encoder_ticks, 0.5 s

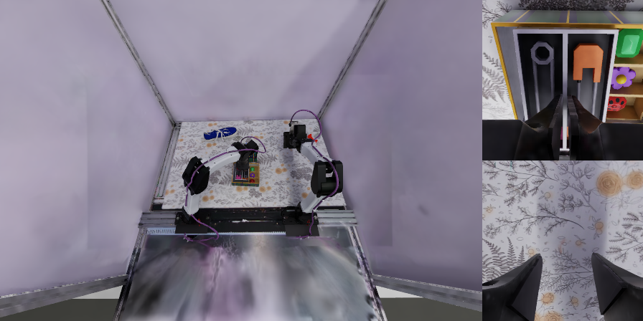R joints 3 97 68 -16 0 0, 442 -283 115, 70 4 -71, 5 -100 0, 50. L joints -48 114 93 -59 -11 -44, 274 20 84, 27 0 -96, -5 -100 -2, 4. Camera -169 10 958, 50 2 -86, 0 -100 -2
2079,3153,2818,1865,2047,2045,50,1504,3344,3108,1375,1920,1549,4

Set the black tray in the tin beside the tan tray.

2079,3153,2818,1865,2047,2045,50,1510,3364,3136,1375,1912,1545,0
